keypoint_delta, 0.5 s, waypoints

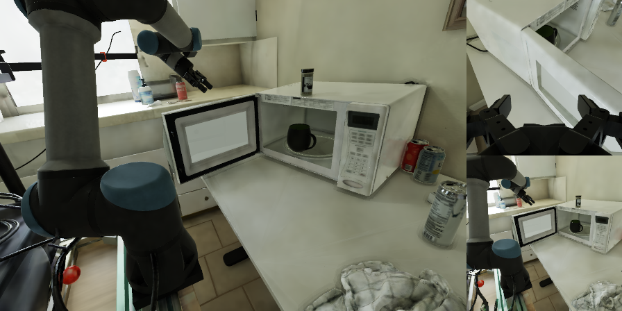R -121 123 980, 70 71 -12, -17 0 -99, 85. Camera 469, -4 42 91, 100 9 0

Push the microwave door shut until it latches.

R510512495483509457498509545
